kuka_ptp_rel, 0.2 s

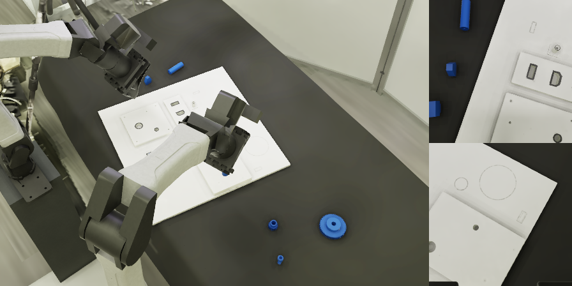R joints 20 94 74 -39 1 2, 354 -120 117, 48 16 -86, 31 -95 -1, 13. L joints -9 82 60 -38 -7 -12, 315 216 107, 51 5 -86, 9 -100 0, 31. Camera -62 -598 1098, 37 45 -81, 78 -63 0

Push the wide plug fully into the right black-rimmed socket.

R: PTP_REL {A1 3.23, A2 0.92, A3 1.20, A4 -0.70, A5 0.11, A6 0.38}
R: GRIP(0.0)
L: PTP_REL {A1 4.03, A2 0.19, A3 -0.08, A4 0.68, A5 0.69, A6 1.64}
L: GRIP(30.3)
